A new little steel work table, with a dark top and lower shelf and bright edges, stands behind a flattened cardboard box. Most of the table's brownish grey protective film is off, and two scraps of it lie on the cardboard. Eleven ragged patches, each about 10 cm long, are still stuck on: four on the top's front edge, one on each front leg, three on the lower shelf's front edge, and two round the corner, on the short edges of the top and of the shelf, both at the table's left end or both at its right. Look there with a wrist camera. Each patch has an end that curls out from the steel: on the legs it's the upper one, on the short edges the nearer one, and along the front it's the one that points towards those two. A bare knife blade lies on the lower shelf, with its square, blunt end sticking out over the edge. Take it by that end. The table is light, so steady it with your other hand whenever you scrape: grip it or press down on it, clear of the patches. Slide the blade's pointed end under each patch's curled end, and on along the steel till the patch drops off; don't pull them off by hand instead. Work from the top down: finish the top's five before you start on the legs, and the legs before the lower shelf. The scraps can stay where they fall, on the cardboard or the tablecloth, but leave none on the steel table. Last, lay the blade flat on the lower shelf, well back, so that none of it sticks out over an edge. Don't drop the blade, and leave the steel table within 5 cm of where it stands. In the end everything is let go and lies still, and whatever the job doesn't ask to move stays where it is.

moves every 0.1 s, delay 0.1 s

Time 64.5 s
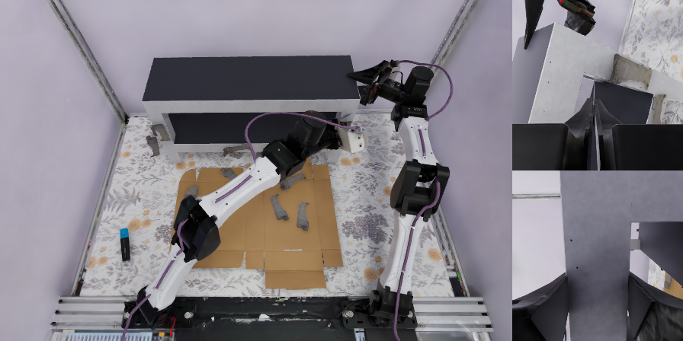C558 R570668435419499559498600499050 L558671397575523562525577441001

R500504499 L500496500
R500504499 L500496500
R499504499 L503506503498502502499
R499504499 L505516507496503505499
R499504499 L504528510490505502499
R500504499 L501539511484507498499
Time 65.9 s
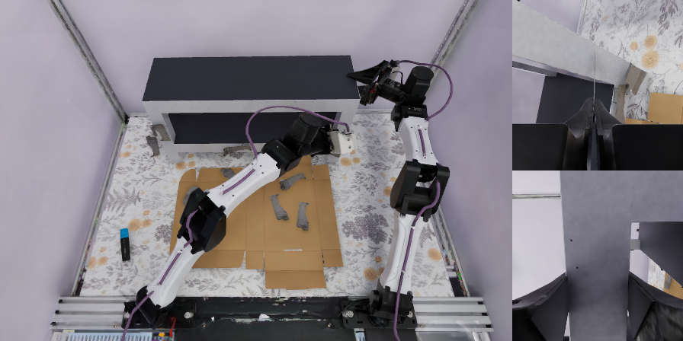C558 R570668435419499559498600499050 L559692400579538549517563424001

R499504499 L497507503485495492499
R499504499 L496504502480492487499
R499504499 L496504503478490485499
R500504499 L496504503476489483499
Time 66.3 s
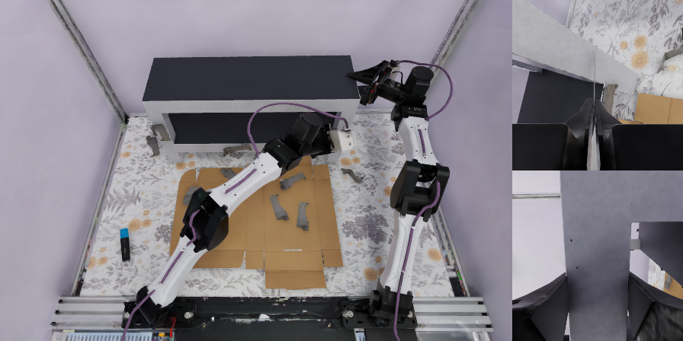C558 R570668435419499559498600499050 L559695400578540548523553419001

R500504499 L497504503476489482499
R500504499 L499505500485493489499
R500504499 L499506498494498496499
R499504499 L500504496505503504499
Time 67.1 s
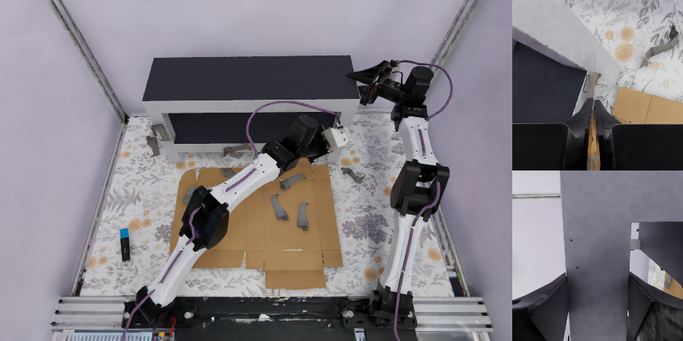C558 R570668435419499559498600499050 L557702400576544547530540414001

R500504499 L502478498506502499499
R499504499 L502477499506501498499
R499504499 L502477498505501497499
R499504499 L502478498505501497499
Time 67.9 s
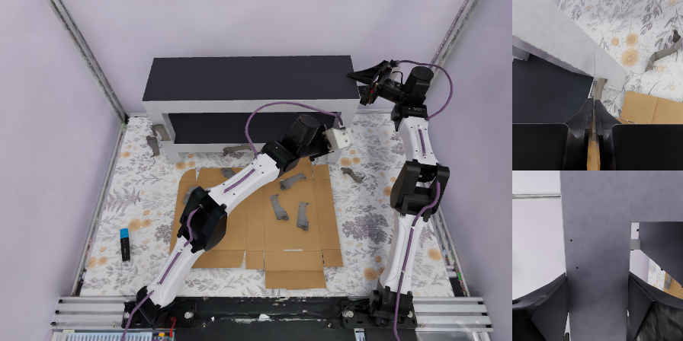C558 R570668435419499559498600499050 L557697399578540548528546416001

R499504499 L499505501
R500504499 L499505501
R500504499 L500505500
R500504499 L500505500
R499504499 L500505500
R499504499 L500505500
R499504499 L500505500
R500504499 L500505500
R500504499 L500505500
R500504499 L492502489499500503499
R499504499 L483499478499499505499
R499504499 L470494478499498507499
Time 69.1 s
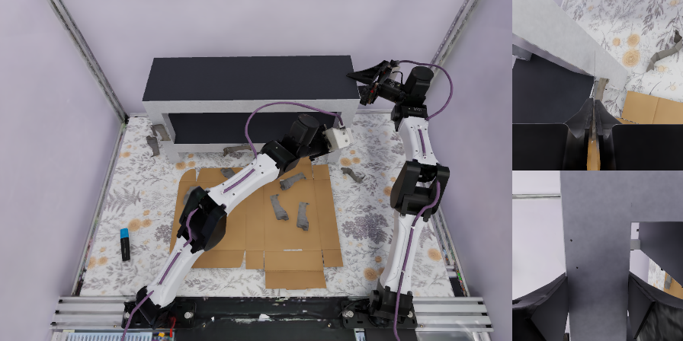C558 R570668435419499559498600499050 L556699398577542548528546416001

R500504499 L464475484503498506499
R500504499 L459462495505498504499
R500504499 L454467499505498506499
R499504499 L449480503503498508499
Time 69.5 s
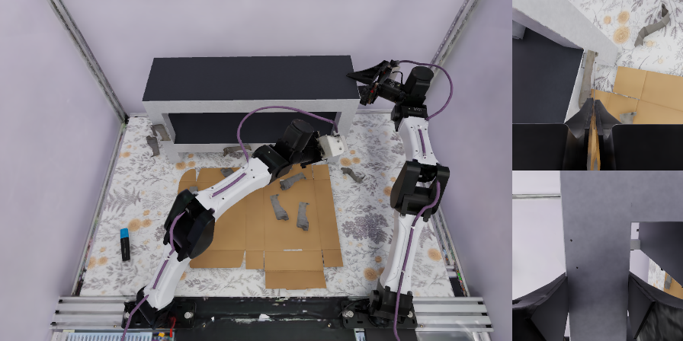C558 R570668435419499559498600499050 L549695391574547549526548416001

R499504499 L444490506501497510499
R499504499 L443495505500497511499
R500504499 L445493502500497511499
R500504499 L446490500500498510499
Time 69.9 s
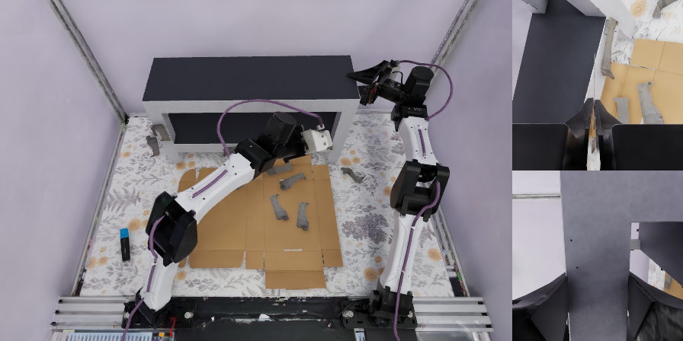C558 R570668435419499559498600499050 L534690393569551552525552418001

R500504499 L447488500501498510499
R499504499 L446489500501498510499
R499504499 L446491500500498510499
R500504499 L446493499499498510499
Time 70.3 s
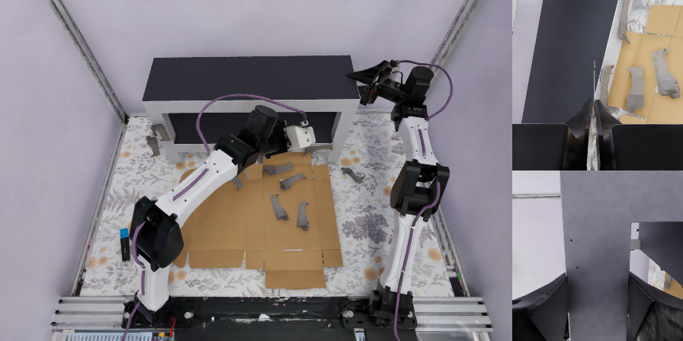C558 R570668435419499559498600499050 L521685394563554555523555420001

R500504499 L446494498499498510499
R500504499 L446494497499499511499
R499504499 L447495496499499511499
R499505499 L448494496498499511499
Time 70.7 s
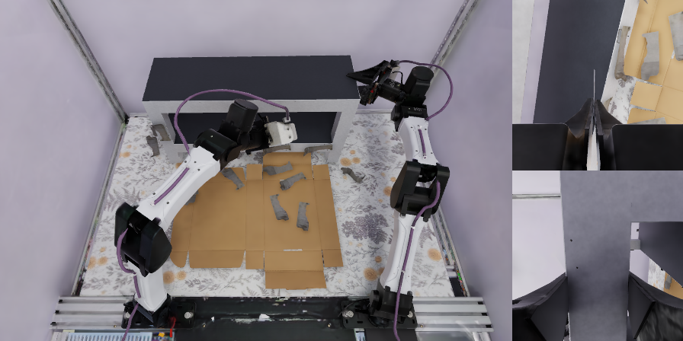C558 R570668435419499559498600499050 L506681395557558558521558421001

R499504499 L448495496498499510499
R500504499 L448495496498499510499
R500504499 L448493496499499510499
R500504499 L449492495499500510499
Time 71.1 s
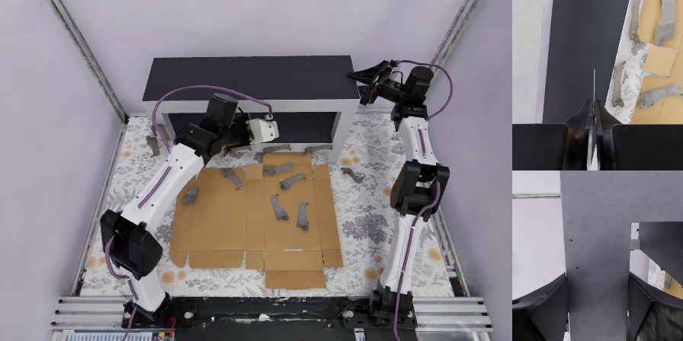C558 R570668435419499559498600499050 L491678395549563560518561422001

R499504499 L450491495499500510499
R499504499 L450491496499500509499
R499504499 L451489496499500509499
R500504499 L451485496500500508499
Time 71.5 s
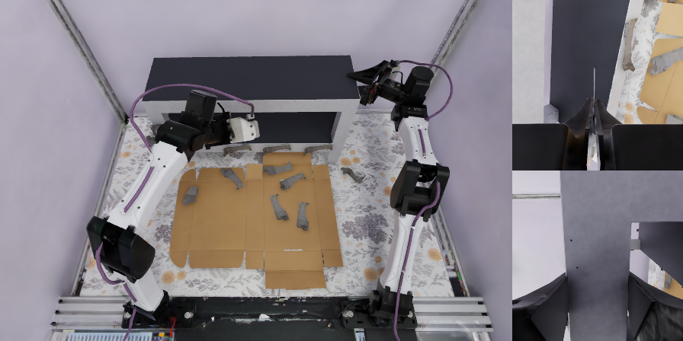C558 R570668435419499559498600499050 L477676395541567561514562423001

R500504499 L452482496501500508499
R500504499 L453482495501501508499
R499504499 L453483495500501508499
R499504499 L454484495500501508499
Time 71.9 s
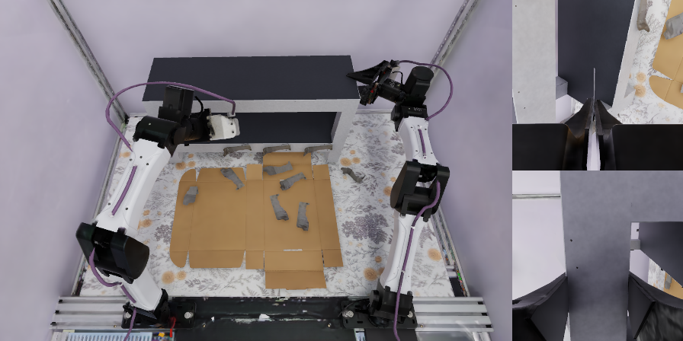C558 R570668435419499559498600499050 L462673396534570563511564424001

R499504499 L454485495500501508499
R500504499 L454487495499501508499
R500504499 L454487494499501508499
R500504499 L455486495500501508499
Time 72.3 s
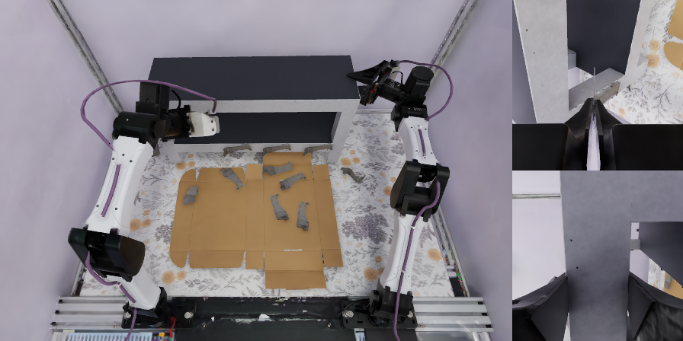C558 R570668435419499559498600499050 L447668397526571565507566425001

R499504499 L457490495499501508499
R499504499 L470496495498501505499
R499504499 L474497497497502504499
R500504499 L478499499497502504499
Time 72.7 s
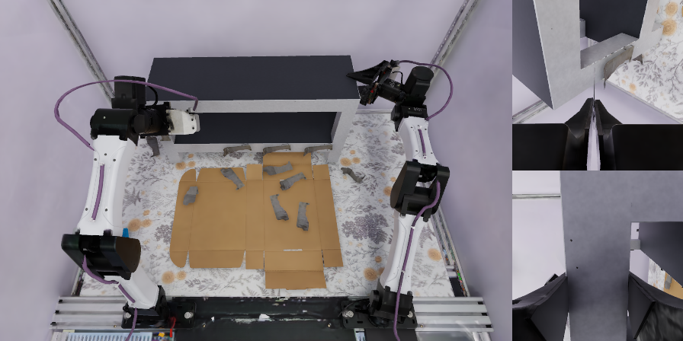C558 R570668435419499559498600499050 L435664396519572567504568426001

R500504499 L479499501497501503499
R500504499 L480504502496501503499
R499504499 L487510502494501501499
R499504499 L489511504493501501499
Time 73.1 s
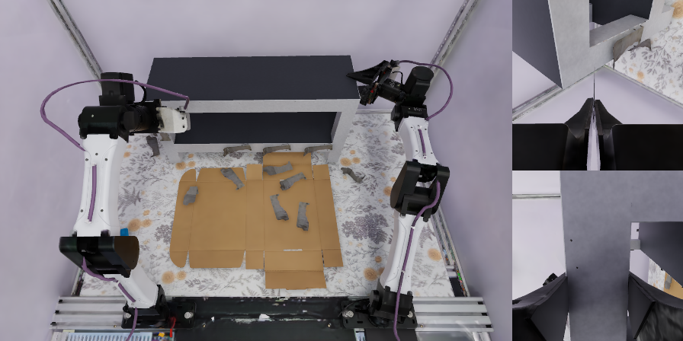C558 R570668435419499559498600499050 L429660396516571568501569428001

R499504499 L491510506493501500499
R500504499 L490508507493501500499
R500504499 L490510506493500500499
R500504499 L490511504492500500499
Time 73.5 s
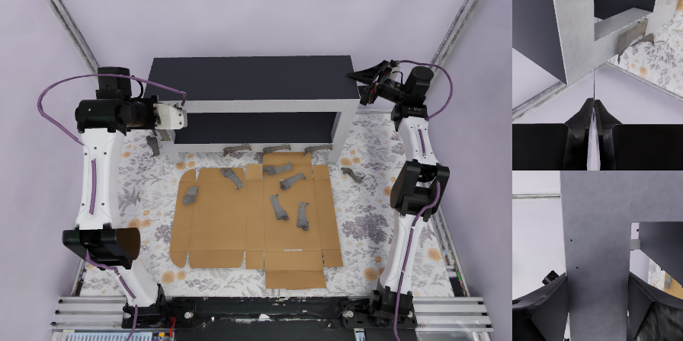C558 R570668435419499559498600499050 L427659398515573567499568427001

R500504499 L490512504492500500499
R499504499 L492511502493500500499
R499504499 L493513500493500500499
R499504499 L495514498493500499499
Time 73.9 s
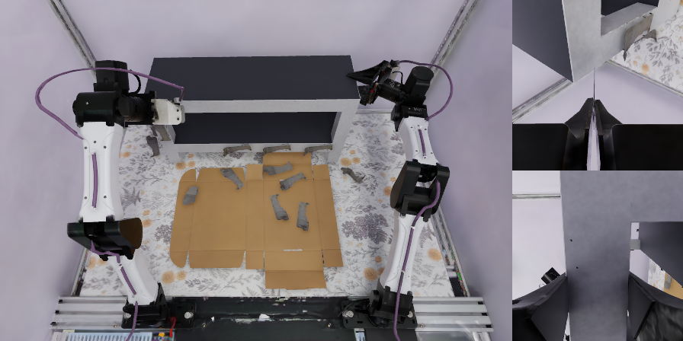C558 R570668435419499559498600499050 L426659400514574566498566425001

R500504499 L495512499495500499499
R500504499 L495512500495500499499
R500504499 L495513500495500499499
R499504499 L496512500495500499499
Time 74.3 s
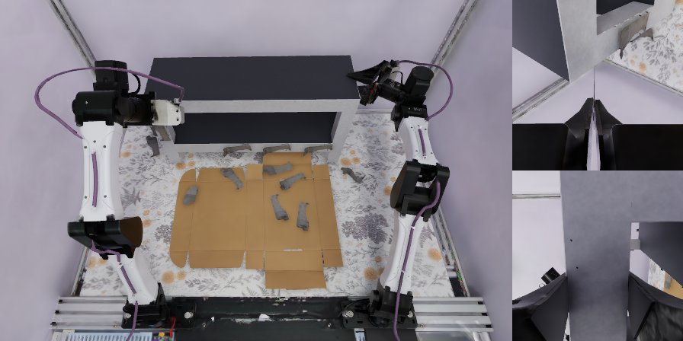C558 R570668435419499559498600499050 L425659399514575564498565424001

R499504499 L498509501497500499499
R499504499 L501503500
R500504499 L502497499
R500504499 L502497499
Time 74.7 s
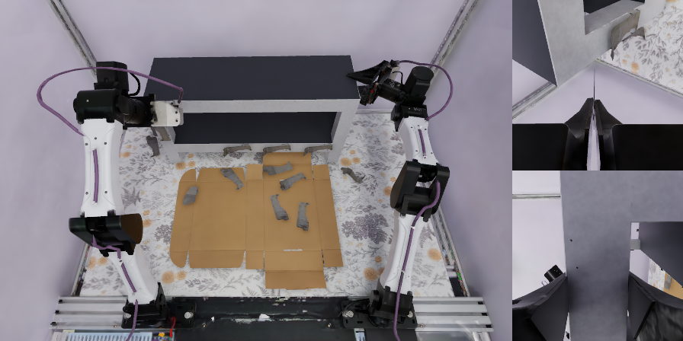C558 R570668435419499559498600499050 L424663400514578561499562421001

R500504499 L501497499
R500504499 L501497499
R499504499 L500497499
R499504499 L500497499
R499504499 L500497499
R500504499 L500497499
R500504499 L500497499
R500504499 L500508504498500500499
R499504499 L500519508496500500499
R499504499 L500533512492500500499
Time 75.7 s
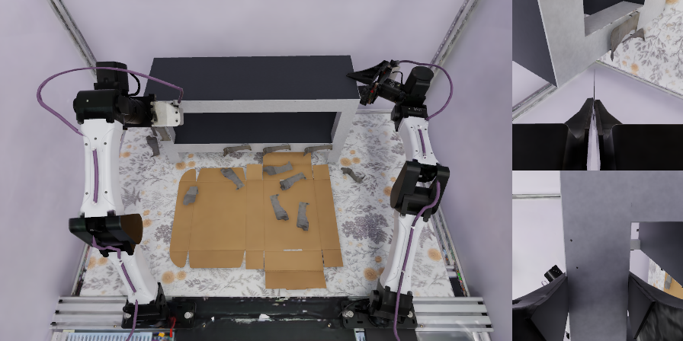C558 R570668435419499559498600499050 L424663400515578561499562421001

R499504499 L501547515488500500499
R500504499 L502553517485500500499
R500504499 L503560517483500500499
R500504499 L504552513486500501499
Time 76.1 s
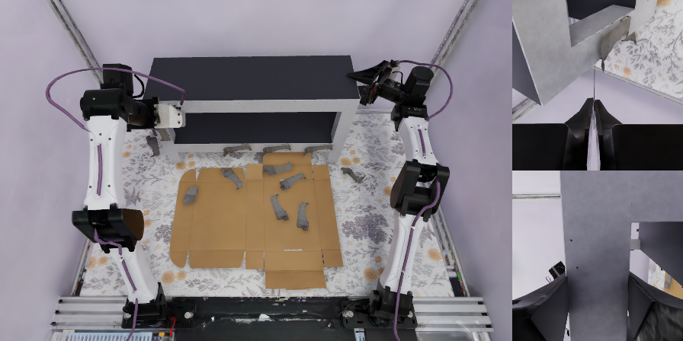C558 R570668435419499559498600499050 L424672402515583554499555417001

R499504499 L503537507490500501499
R499504499 L503525504495500501499
R499504499 L504524504496500501499
R500504499 L506526501496500501499
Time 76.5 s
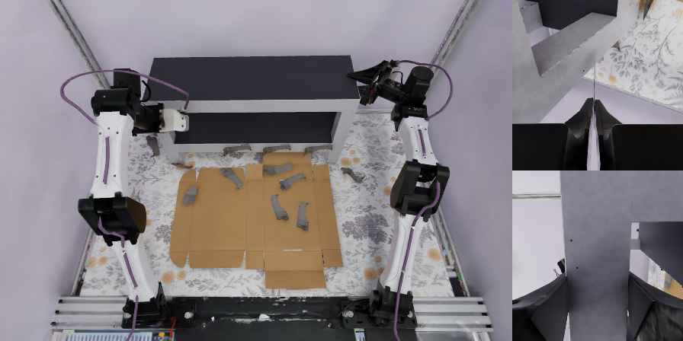C558 R570668435419499559498600499050 L424682404515587546500547412001

R500504499 L508521499
R500504499 L509515494
R500504499 L508509490502500502499
R499504499 L499508489505497498499
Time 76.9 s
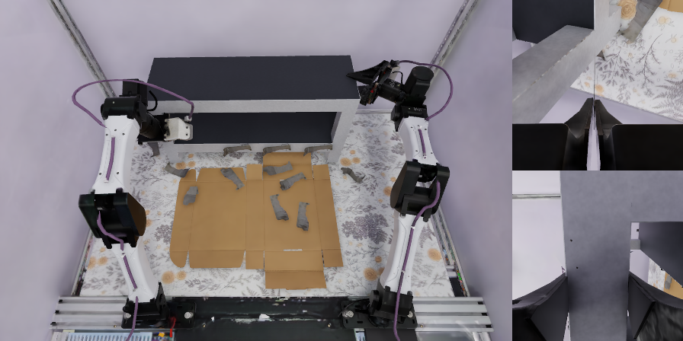C558 R570668435419499559498600499050 L425692402516590541499541409001

R499504499 L490511489506494493499
R499504499 L485512493507491486499
R500504499 L483509499508488480499
R500504499 L484506503509487477499
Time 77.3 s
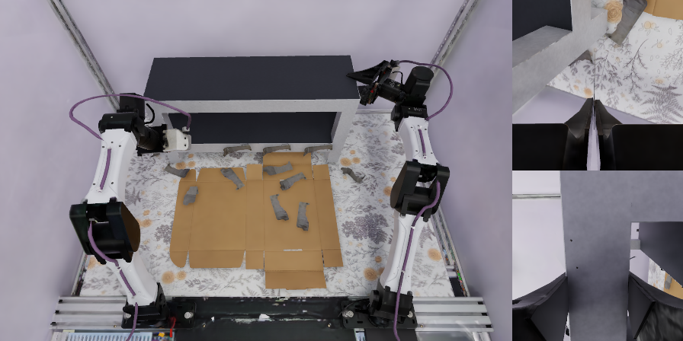C558 R570668435419499559498600499050 L423696396520588544505544410001

R500504499 L489506503509487475499
R499504499 L495506502509488473499
R499504499 L496505502510488472499
R499504499 L496504502510488472499
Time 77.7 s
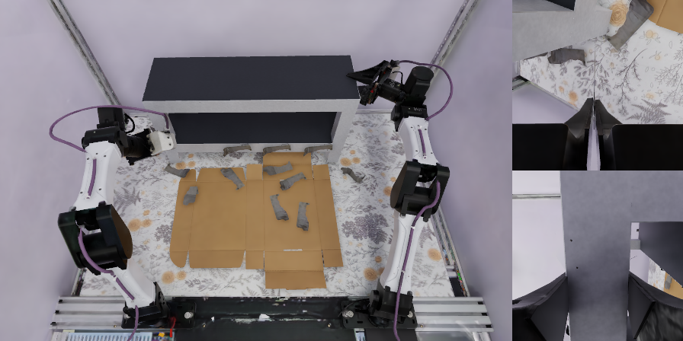C558 R570668435419499559498600499050 L417700395530579553526546415001

R500504499 L496504503510488472499
R500504499 L497504503510489472499
R500504499 L497504503510489472499
R499504499 L498504503510489472499
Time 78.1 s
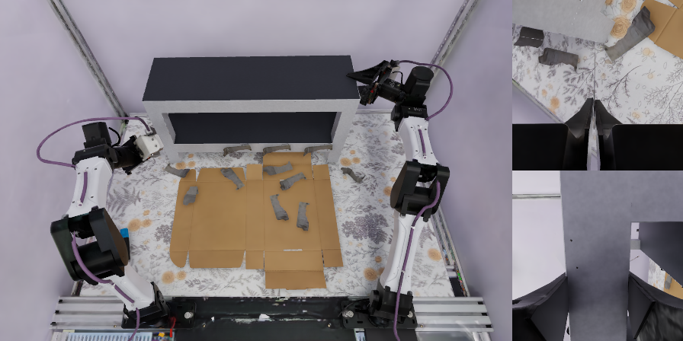C558 R570668435419499559498600499050 L413704393540567563548543424001

R499504499 L498503503510489472499
R499504499 L498502503510489472499
R500504499 L498501503510489472499
R500504499 L498501503510489472499
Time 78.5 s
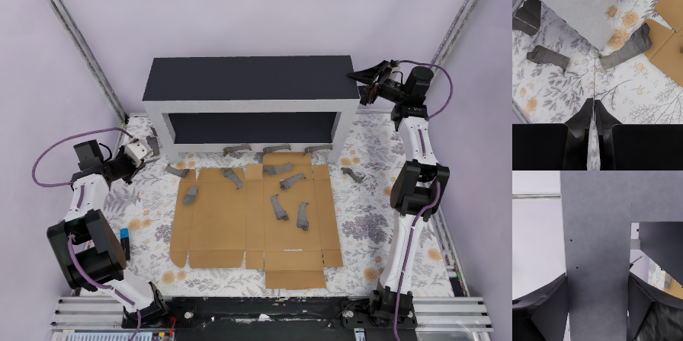C558 R570668435419499559498600499050 L411709391546552572567533433001

R500504499 L498500504511489473499
R500504499 L498499504511489473499
R500504499 L498498504512489473499
R499504499 L497499505512489473499
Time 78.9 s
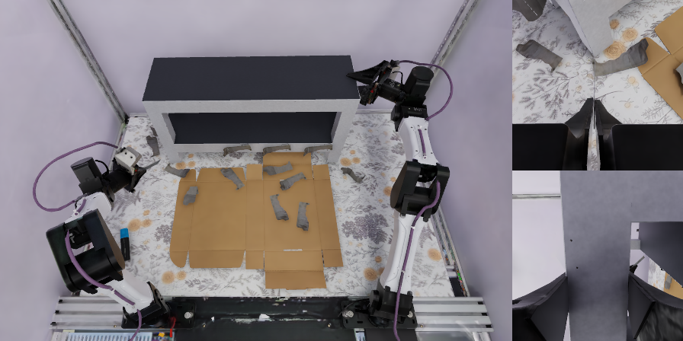C558 R570668435419499559498600499050 L409714389547536581581519445001

R499504499 L497502505511489473499
R499504499 L498506507510489473499
R500504499 L499506509509489473499
R500504499 L499499509508492480499
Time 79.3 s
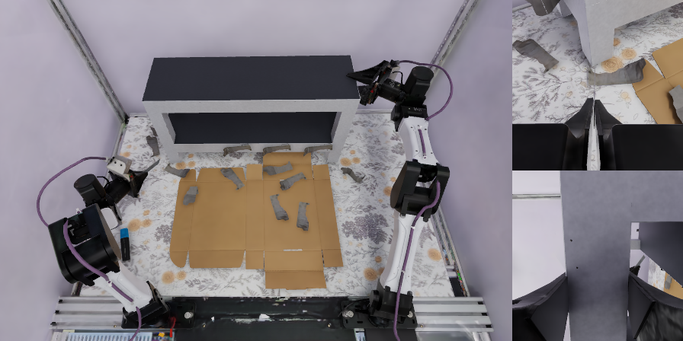C558 R570668435419499559498600499050 L409717388543518588590501456001

R500504499 L498494512507492486499
R499504499 L498491514506493490499
R499504499 L499496515504494492499
R499504499 L500506514501494491499
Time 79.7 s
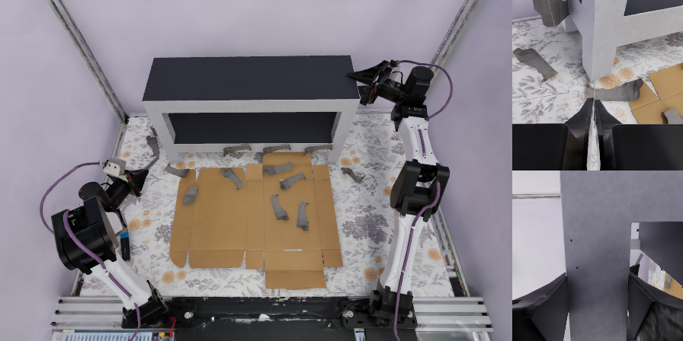C558 R570668435419499559498600499050 L409715390540506591591493460001

R500504499 L501508514500495491499
R500504499 L502507515501495491499
R500504499 L501505514501496493499
R499504499 L500503512501496495499
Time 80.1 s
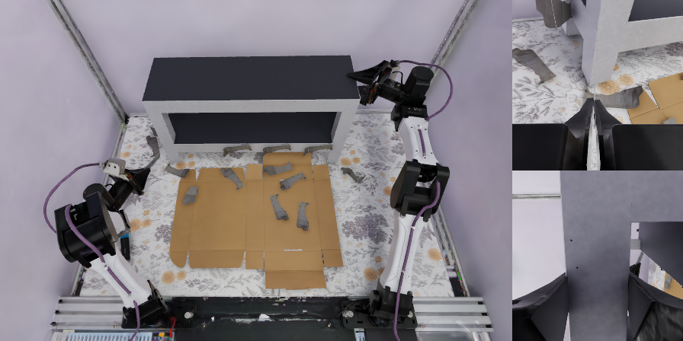C558 R570668435419499559498600499050 L409717392538503592592487463001

R499504499 L499501510501497497499
R500504499 L498500509501497498499
R500504499 L499502509500497498499
R500504499 L499503508500498498499
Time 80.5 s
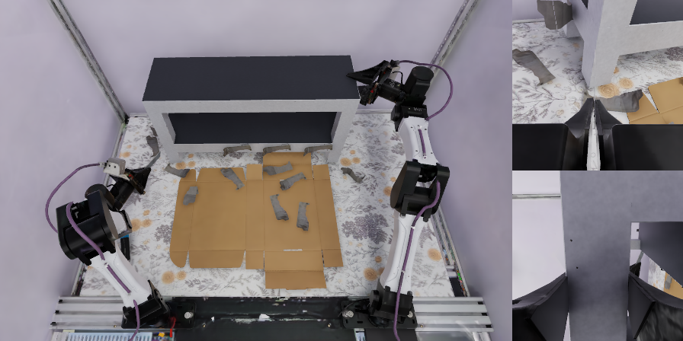C558 R570668435419499559498600499050 L410717393537502593592486464001

R499504499 L499503508
R499504499 L498502506
R499504499 L498500503
R500504499
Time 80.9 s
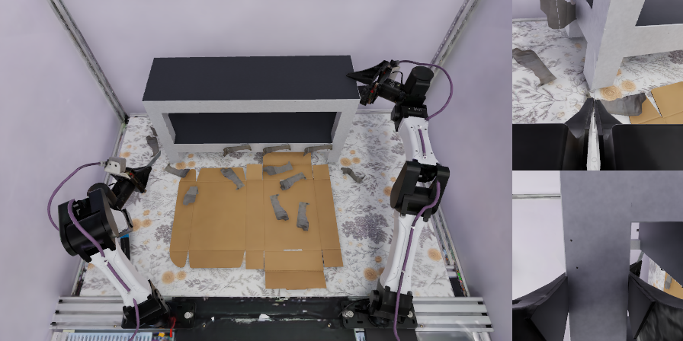C558 R570668435419499559498600499050 L409718395536502593592484465001

R500504499
R500504499
R499504499
R499504499
R499504499 L505501509
R500504499 L509502519501500500499
R500504499 L510504530502500500499
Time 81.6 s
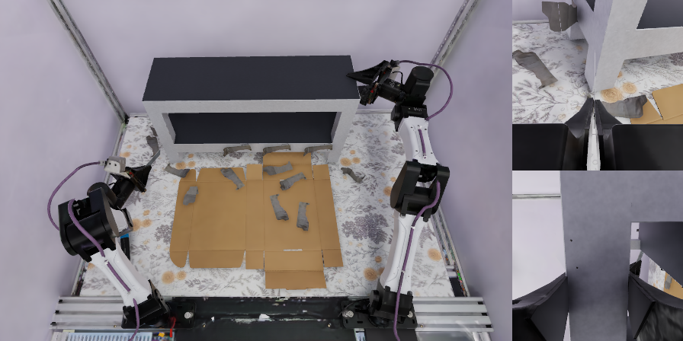C558 R570668435419499559498600499050 L410717396536501593592484465001

R500504499 L508507535
R499504499 L503507539502498500499
R499504499 L503505541503499500499
R499504499 L503507540503500499499
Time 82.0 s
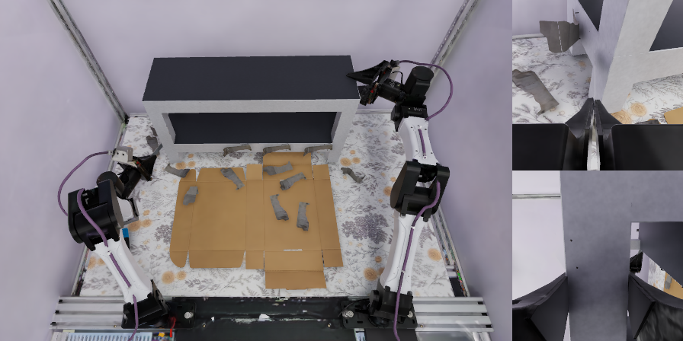C558 R570668435419499559498600499050 L412718408535498594593487465001

R500504499 L503509535
R500504499 L503508523500500498499
R500504499 L502505516499500496499
R499504499 L501504512498501494499
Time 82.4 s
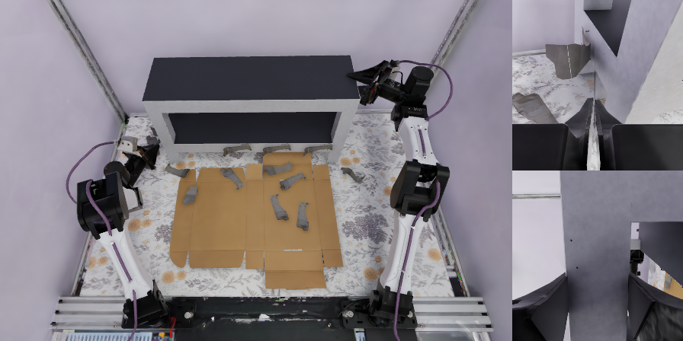C558 R570668435419499559498600499050 L412719419534494594593488465001

R499504499 L500504512497501490499
R500504499 L500505512495502487499
R500504499 L499505508493502482499
R500504499 L497505505491502478499
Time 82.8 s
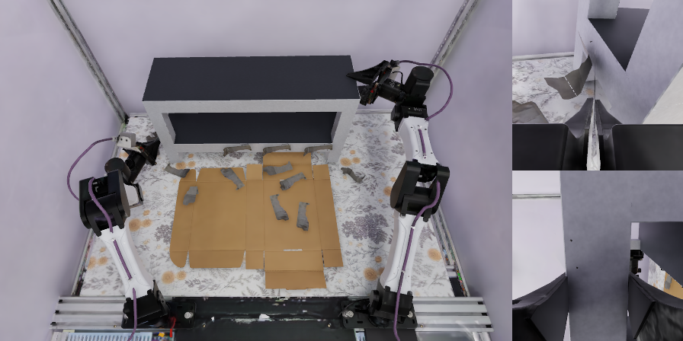C558 R570668435419499559498600499050 L412718423535491593591481464001

R499504499 L496506502489502474499
R499504499 L494506501488502472499
R500504499 L495506501487503471499
R500504499 L494505500487504471499
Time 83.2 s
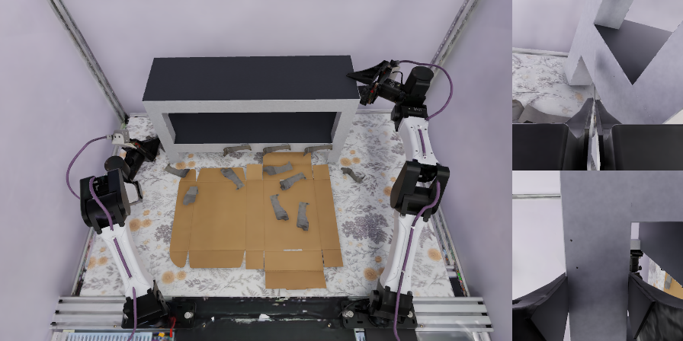C558 R570668435419499559498600499050 L411718425533490594585460466001

R500504499 L494506500491503480499
R499504499 L494507501495503490499
R499504499 L494509501500502503499
R499504499 L493509502504501513499
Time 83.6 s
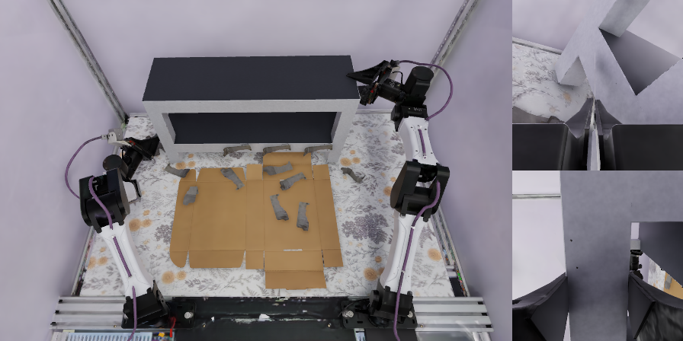C558 R570668435419499559498600499050 L411718426533490594576444467001

R500504499 L494507500503501513499
R500504499 L494506499503500511499
R500504499 L494504499502500507499
R499504499 L494504499501500505499
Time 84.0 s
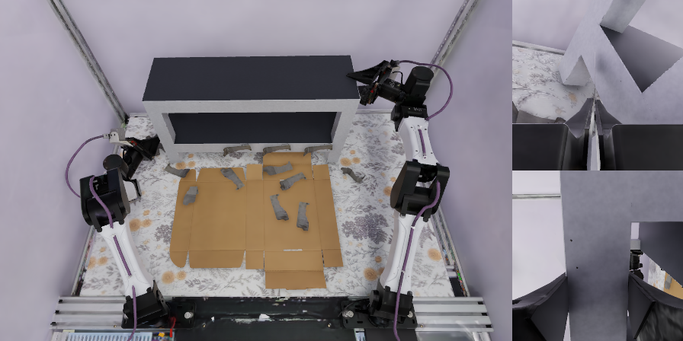C558 R570668435419499559498600499050 L411719427535490593579450465001

R499504499 L494504499500500504499
R500504499 L494504499500499504499
R500504499 L494504498
R500504499 L494504499
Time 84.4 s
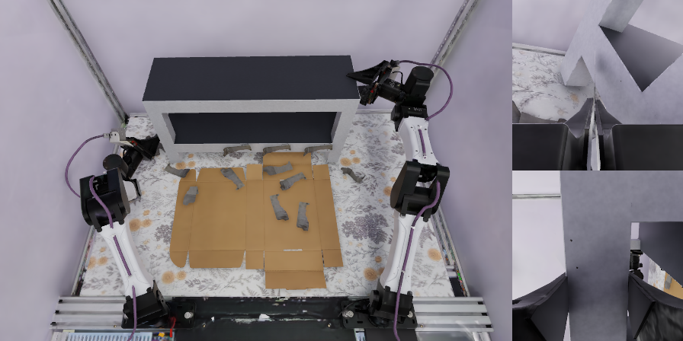C558 R570668435419499559498600499050 L410719427536490593581453464001

R499504499 L495504499
R499504499 L498503499
R499504499 L500503499
R500504499 L502502500
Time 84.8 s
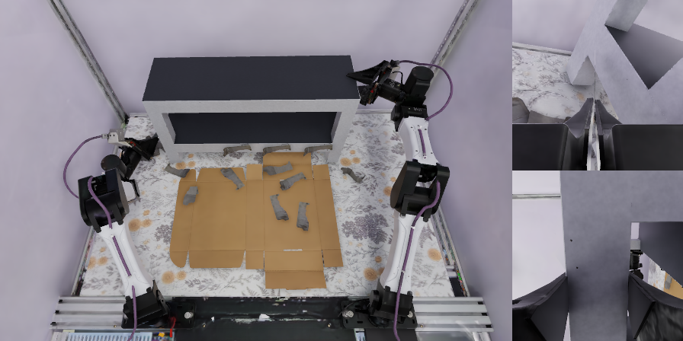C558 R570668435419499559498600499050 L409720427535490593582455465001

R500504499 L502501499
R500504499 L501501499
R499504499
R499504499
R499504499 L499500488502502506499
R500504499 L496500476504503514499
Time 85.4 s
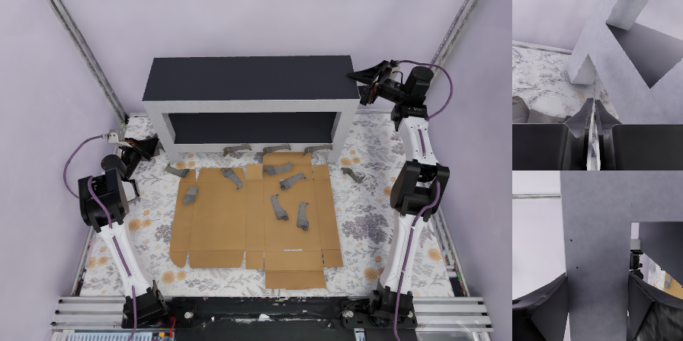C558 R570668435419499559498600499050 L409720426535491593582454465001

R500504499 L494499463507504521499
R500504499 L492489458511505526499
R499504499 L493474458516506529499
R499504499 L497466459518507531499
